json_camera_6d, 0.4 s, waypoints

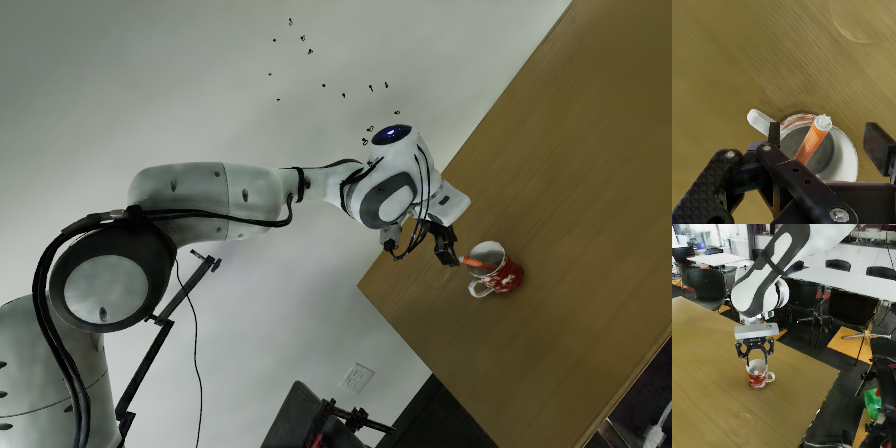R 268 62 749, 51 63 59, 17 -74 65, 65. Camera 710, -72 -53 -44
{"arm": {"position": [0.268, 0.062, 0.749], "rotation": [-0.844, 0.232, 0.484, 0.167, -0.744, 0.647], "gripper": 0.065}}

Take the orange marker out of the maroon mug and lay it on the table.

{"arm": {"position": [0.302, 0.082, 0.771], "rotation": [-0.774, 0.047, 0.632, 0.330, -0.821, 0.466], "gripper": 0.049}}
